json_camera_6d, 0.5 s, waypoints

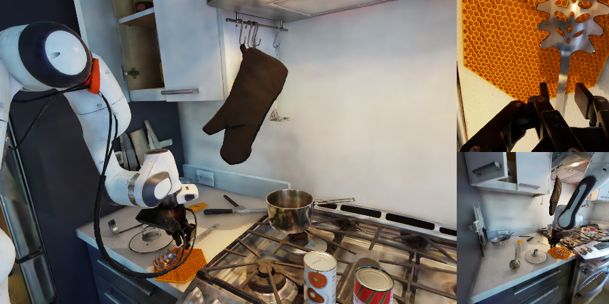R -153 310 929, 16 91 38, -85 -7 53, 35. Camera 568, -8 -96 -26
{"arm": {"position": [-0.153, 0.310, 0.929], "rotation": [-0.506, 0.408, -0.759, -0.847, -0.070, 0.527], "gripper": 0.035}}

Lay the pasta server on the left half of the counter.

{"arm": {"position": [-0.146, 0.317, 0.940], "rotation": [-0.505, 0.423, -0.753, -0.846, -0.068, 0.529], "gripper": 0.035}}
